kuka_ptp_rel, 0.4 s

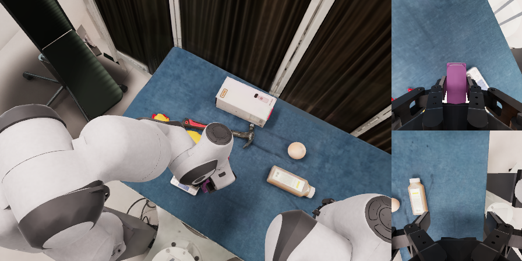R joints 1 -40 0 -154 -1 113 45, 329 -245 310, -2 -2 -100, -100 -4 2, 85. L joints 6 8 -33 -151 -5 148 51, 331 55 67, -20 -3 -98, -86 48 16, 29. Camera 161 -19 1092, 28 18 -94, 55 -84 0

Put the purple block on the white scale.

L: PTP_REL {A1 6.64, A2 -3.97, A3 -0.59, A4 -6.00, A5 -17.70, A6 7.28, A7 23.96}
L: GRIP(0.4)
